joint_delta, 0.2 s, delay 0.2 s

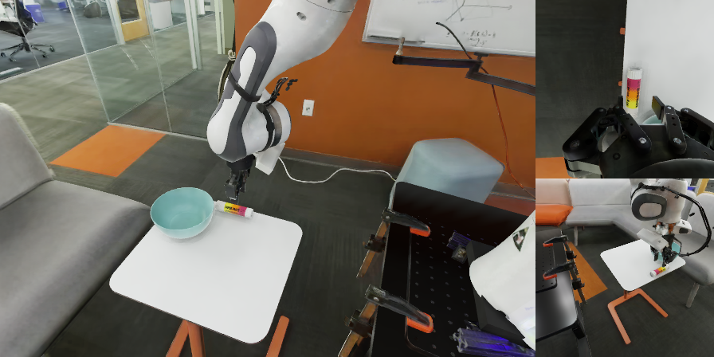R joints -5 52 -6 -108 20 162 -37, 594 -132 79, 5 1 -100, -14 99 0, 53. Camera 294 390 610, 30 -73 -61, -91 -41 4

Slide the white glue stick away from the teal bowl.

R492549508537505514499499
